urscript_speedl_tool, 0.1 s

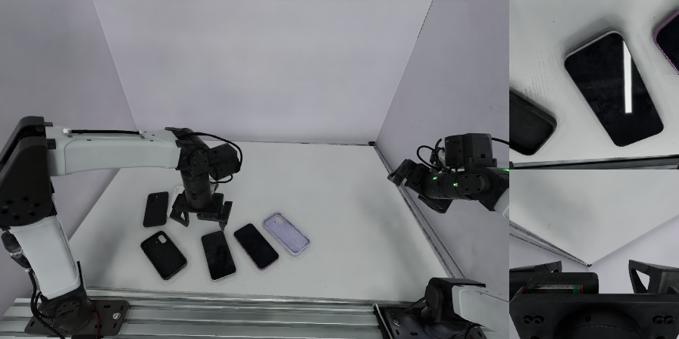R 417 450 464, -3 71 70, -84 -40 37, 99. L -122 522 393, 0 100 1, 99 0 -12, 95. Camera 652, 1 65 76, 100 -2 0

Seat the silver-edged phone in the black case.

speedl(in_tool([0.000, 0.000, 0.000, 0.00, 0.00, 0.00]), a=5) # right
rq_move(0) # right
speedl(in_tool([0.008, 0.026, -0.006, -0.01, 0.06, -0.53]), a=5) # left
rq_move(10) # left
